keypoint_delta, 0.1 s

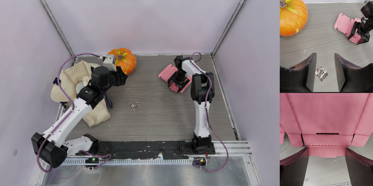R 231 943 579, 0 100 -4, 75 -3 -66, 69. L -106 666 495, 41 34 85, 90 -30 -31, 37. Camera 962, -2 87 50, 100 2 0

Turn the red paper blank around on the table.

R486501485518497517477502494 L526493497481521504485510496
